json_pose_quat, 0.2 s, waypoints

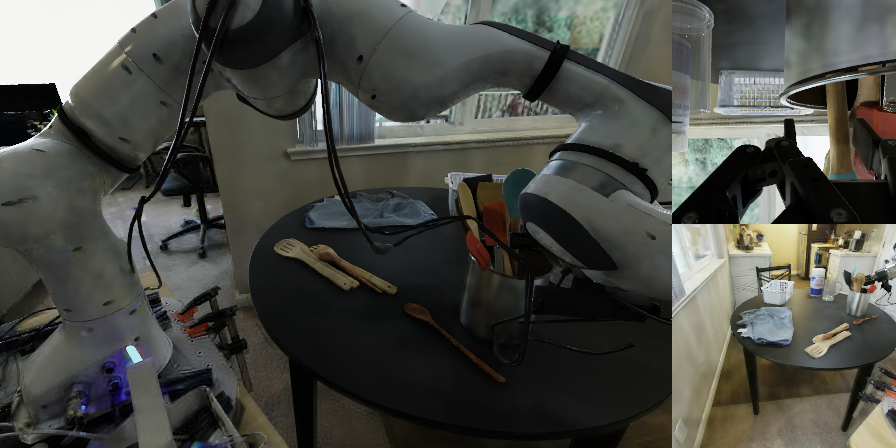R 622 -404 181, 69 57 -44, -64 77 0, 46. Camera 5 -560 477, 59 68 -44, 75 -67 -2
{"arm": {"position": [0.622, -0.404, 0.181], "rotation": [0.496, -0.287, 0.799, 0.181], "gripper": 0.046}}

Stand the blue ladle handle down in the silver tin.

{"arm": {"position": [0.593, -0.425, 0.201], "rotation": [0.495, -0.289, 0.799, 0.182]}}
